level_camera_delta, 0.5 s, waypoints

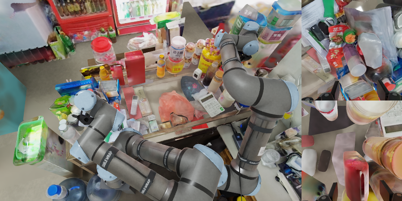R 536 904 833, -8 100 -4, -92 -9 -38, 66. L -271 802 464, -13 88 45, -95 -25 21, 61. Camera 1097, 1 85 52, 100 -1 0

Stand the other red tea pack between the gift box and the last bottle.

R497533500500500500499 L500500500
